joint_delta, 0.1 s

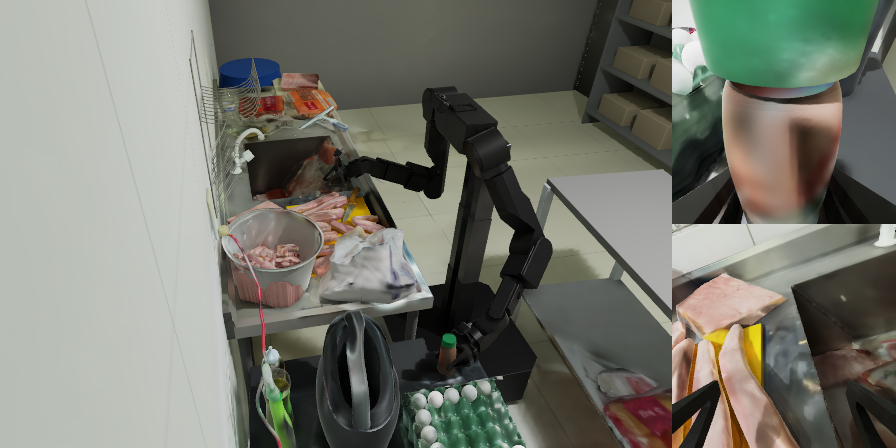R joints 1 1 -3 -113 -16 -10 42, 444 -224 264, 93 1 -36, -10 -95 -29, 99. L joints -23 -25 31 65 26 -20 15, 233 585 72, 90 33 -27, 35 -94 -1, 49. Camera 767 1511 1325, -17 -79 -59, -98 20 0

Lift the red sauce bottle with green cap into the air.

R501505506500493490496501 L394513553606540474490489
